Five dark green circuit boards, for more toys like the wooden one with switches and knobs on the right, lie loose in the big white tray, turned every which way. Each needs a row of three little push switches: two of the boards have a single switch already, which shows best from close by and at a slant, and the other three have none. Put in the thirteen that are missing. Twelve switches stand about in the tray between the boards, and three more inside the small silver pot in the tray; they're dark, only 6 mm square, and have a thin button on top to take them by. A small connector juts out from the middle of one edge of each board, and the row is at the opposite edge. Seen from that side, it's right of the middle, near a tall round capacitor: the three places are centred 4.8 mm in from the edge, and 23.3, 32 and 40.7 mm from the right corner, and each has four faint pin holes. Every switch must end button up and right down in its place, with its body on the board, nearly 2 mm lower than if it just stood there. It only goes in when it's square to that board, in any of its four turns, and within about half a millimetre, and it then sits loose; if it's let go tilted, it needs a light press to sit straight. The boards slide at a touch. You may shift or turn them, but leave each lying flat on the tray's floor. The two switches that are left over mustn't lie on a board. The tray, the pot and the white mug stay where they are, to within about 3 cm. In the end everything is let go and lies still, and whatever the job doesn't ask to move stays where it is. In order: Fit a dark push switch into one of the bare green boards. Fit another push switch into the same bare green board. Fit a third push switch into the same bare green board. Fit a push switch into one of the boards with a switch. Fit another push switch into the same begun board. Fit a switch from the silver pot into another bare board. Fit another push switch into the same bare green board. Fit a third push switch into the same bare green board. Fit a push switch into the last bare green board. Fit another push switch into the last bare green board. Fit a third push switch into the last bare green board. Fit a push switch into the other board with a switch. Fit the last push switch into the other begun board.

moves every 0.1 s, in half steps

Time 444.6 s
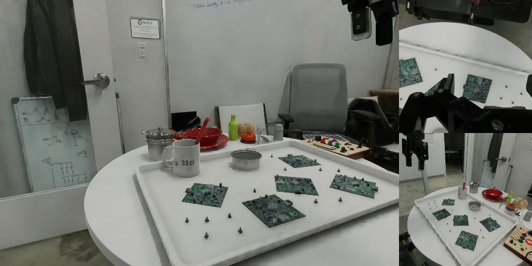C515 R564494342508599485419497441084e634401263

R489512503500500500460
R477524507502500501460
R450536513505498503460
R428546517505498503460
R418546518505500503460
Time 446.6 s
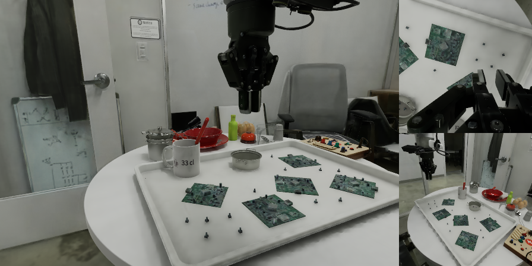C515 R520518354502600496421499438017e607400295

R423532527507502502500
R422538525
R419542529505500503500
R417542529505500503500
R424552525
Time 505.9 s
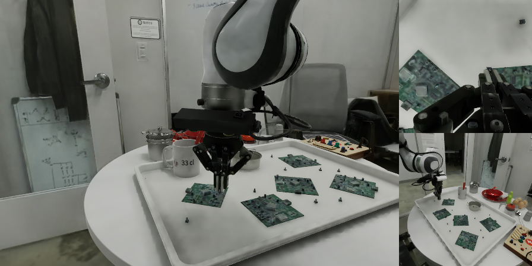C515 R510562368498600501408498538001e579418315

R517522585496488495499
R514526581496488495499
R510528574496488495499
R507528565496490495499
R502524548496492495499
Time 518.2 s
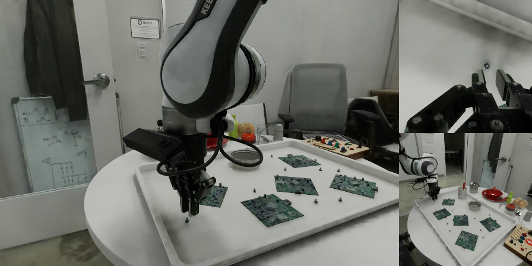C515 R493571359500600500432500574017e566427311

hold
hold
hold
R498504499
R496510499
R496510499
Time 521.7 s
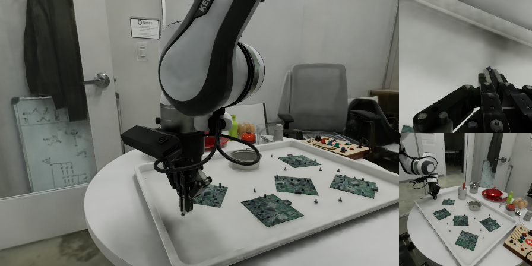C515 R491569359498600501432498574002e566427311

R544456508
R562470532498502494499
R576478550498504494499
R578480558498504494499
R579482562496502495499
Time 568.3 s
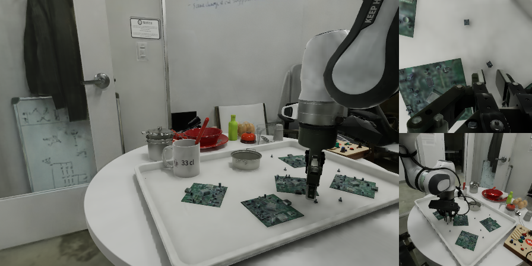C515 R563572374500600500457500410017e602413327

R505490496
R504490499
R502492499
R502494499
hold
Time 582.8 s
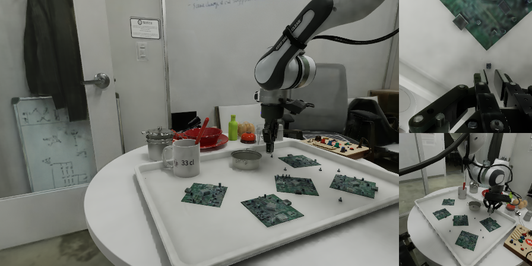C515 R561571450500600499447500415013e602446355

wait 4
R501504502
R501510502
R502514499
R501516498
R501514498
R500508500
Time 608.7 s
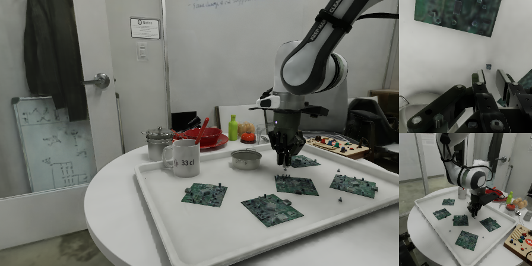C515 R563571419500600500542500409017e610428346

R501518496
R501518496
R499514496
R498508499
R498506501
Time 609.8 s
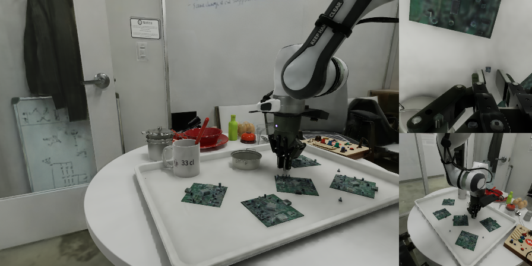C515 R563573418500600500542500409017e609429347

R499502502
hold
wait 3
R499500502500500500483
R499500502500500500483
R500500500500500500486
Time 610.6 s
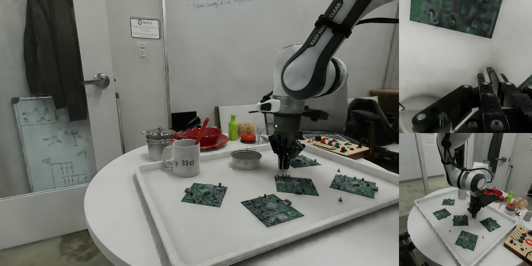C515 R563574419500600500542500409003e609429347

hold
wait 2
R501478496
R504458493
R505442490
R506430486
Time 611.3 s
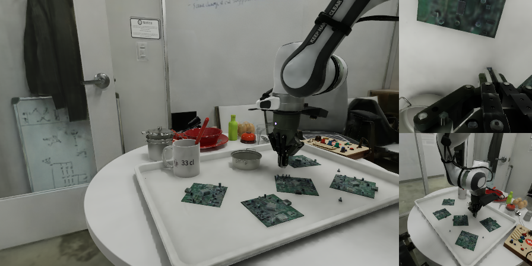C515 R562571420499600502542502409001e610428347

R520440484498504499499
R535454483496508499499
R560470492494516500499
R582482501494524500499
R582486503494524500499
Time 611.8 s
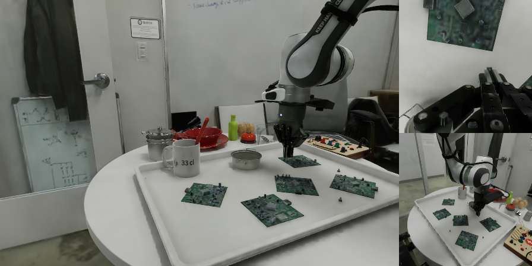C515 R569566423500600503536503407001e612425345

R585490506494524500499
R575494505494520500499
R566494503494518500499
R548494498494514500499
R537496497494512502499
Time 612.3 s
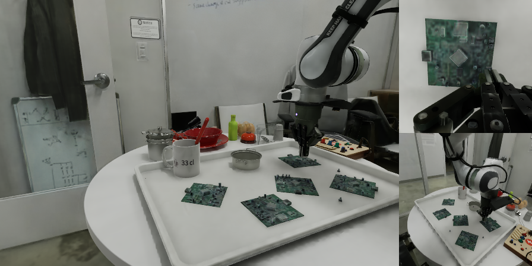C515 R582567427501600502526502403001e616425345

R529498498494510502499
R522498496494506502499
R513504494494504502499
R506510492494504502499
R502516491494502502499
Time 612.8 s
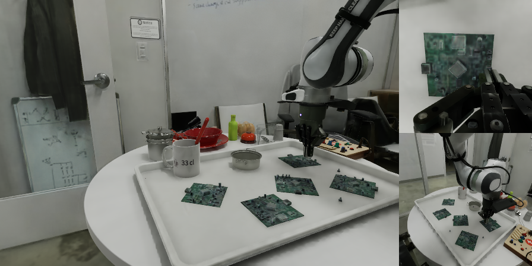C515 R585568428501600502523501403001e617426346

R500520494
R499520496
R499520498
R499516498
R498510501
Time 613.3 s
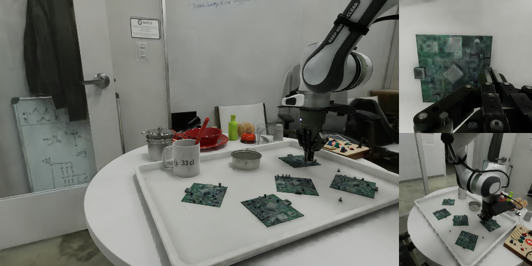C515 R585571427501600500523499403001e617428347

R498504501
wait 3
R498500501
R498502501
R499504502
R499506502
R499506502
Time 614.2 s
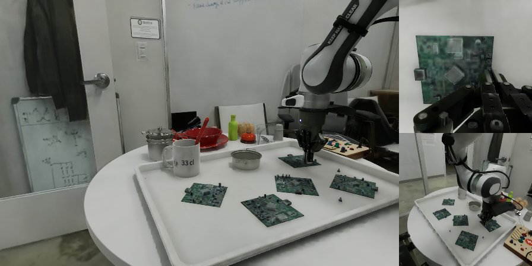C515 R585572427501600500522500402001e617428348

R498508501
R498506501
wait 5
R500502500
R502504499
R502504499
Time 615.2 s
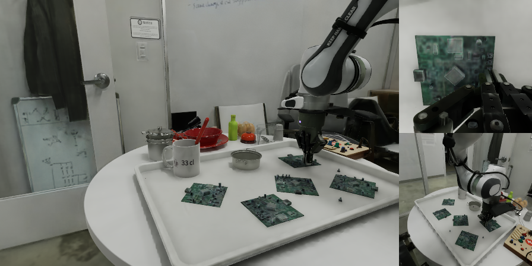C515 R585573427500600499522499402001e617429348

R500504500
hold
hold
hold
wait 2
R503480495500500500516
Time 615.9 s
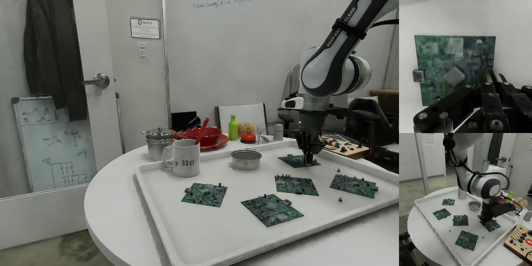C515 R585574427500600499522499403002e617429348

R503458491500500500516
R505444488500500500514
R506432486500500500505
R515442473498494499500
R525454459496488499500
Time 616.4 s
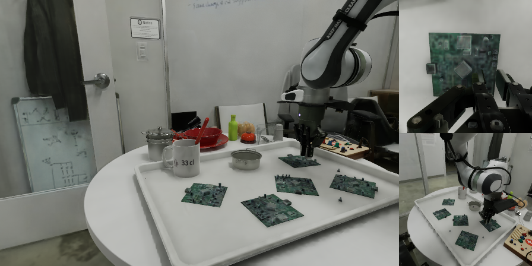C515 R585568429499600502524502403017e618426346

R549468439495476497500
R569476425495468497500
R562480434495474497500
R562484435498474499500
R555486440499474498500
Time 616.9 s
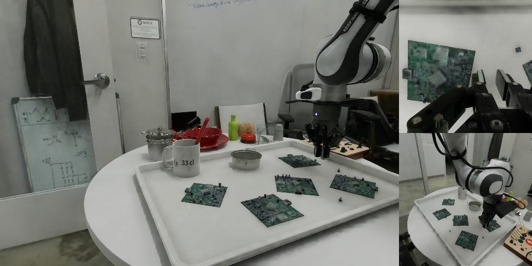C515 R594567422499600499538499408017e622422343

R551490441502474499500
R538488451501482498500
R531488457501486498500
R526488463501490498500
R520494469501492498500
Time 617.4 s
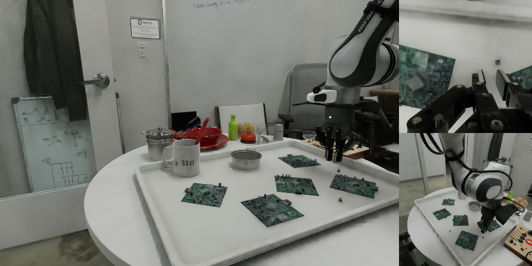C515 R600568417499600499546500411017e625420341

R515498473501494498500
R512502478
R509506481
R508510485
R509514487
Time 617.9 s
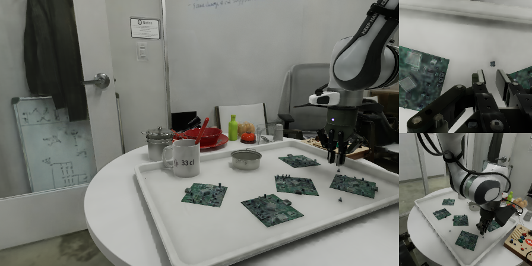C515 R601569416499600499548500412017e625420341

R507514488
R507510488
R505506490
R505502490
R505500490
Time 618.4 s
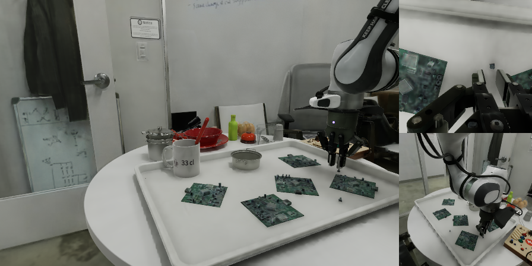C515 R601571415499600499548500412017e625421342

R506498492
R503498491
R504498493
R503496495
R503496497
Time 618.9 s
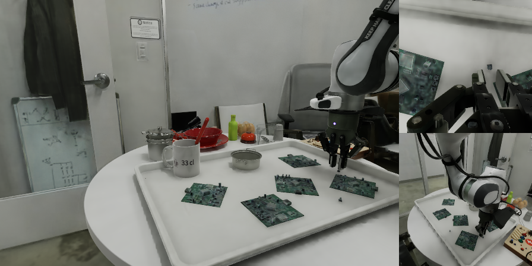C515 R601572415500600499549499413017e625421342

R501494498
R499494498
R498494499
R498494499
R498494499
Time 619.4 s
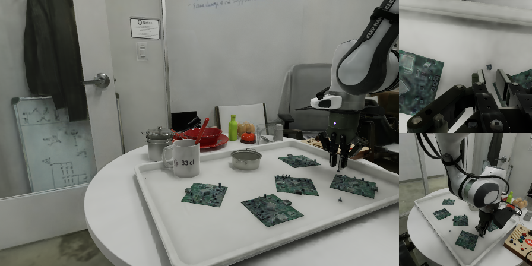C515 R601571415500600500548500412017e626421341

R499496498
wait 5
R501506502
R501510504
R502516499
R503520497
R503520497
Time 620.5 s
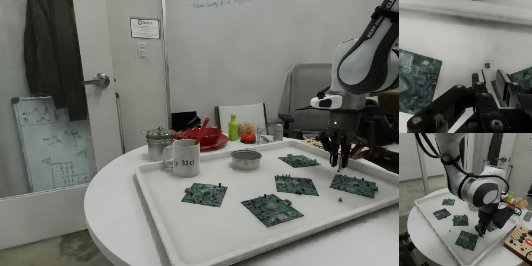C515 R601571414500600499548499412017e626420341

R502520499
R501518504
R502516506
R500516508
R500516508
R500514508
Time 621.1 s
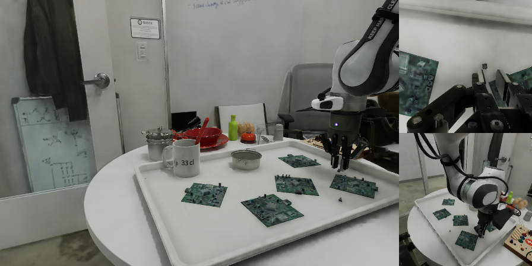C515 R602572413500600499548499412017e626421341

R500512508
R498506507
R496502507
R496498507
R497498505
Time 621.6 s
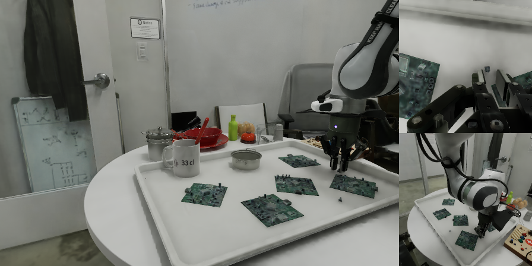C515 R602574414500600500548500412017e626422342

hold
hold
hold
hold
R501500498500500500483
R501500498500500500483
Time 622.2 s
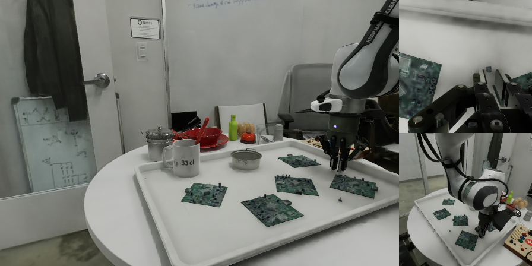C515 R602574414500600500548500412010e626422342

R501498498500500500486
hold
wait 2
R501478496
R500456494
R502442491
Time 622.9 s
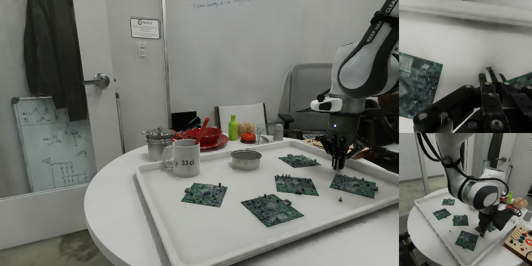C515 R602572415500600501548501413002e626421342

R502430487
R496442472498494501499
R490456459496488501499
R472472435496476501499
R459482418494466502499
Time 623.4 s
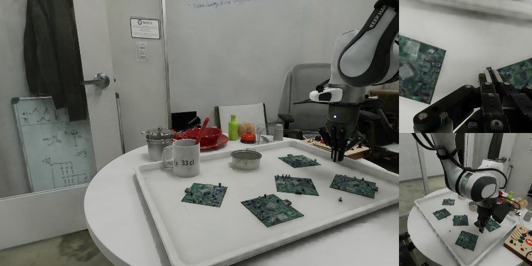C515 R599566412500600501553501415002e625417337

R462484424496468501499
R461488426498468501499
R465492433502468499499
R467494439502470501499
R475494451502476501499
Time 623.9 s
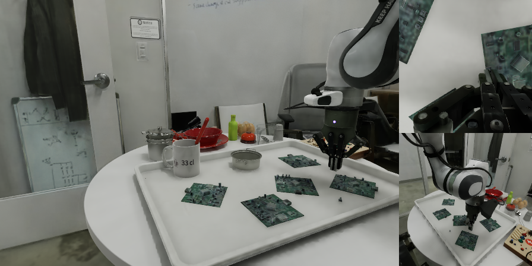C515 R590567400500600498566499425002e623415334

R482492460502482501499
R486492469504486501499
R491490476504488501499
R495496483504492501499
R499500490504494501499
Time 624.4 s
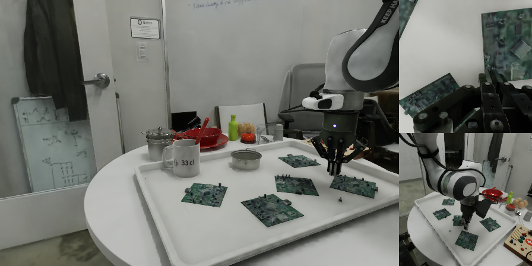C515 R588568395500600499571499429002e622414334

R503506495
R503510497
R501514498
R499518496
R497518497
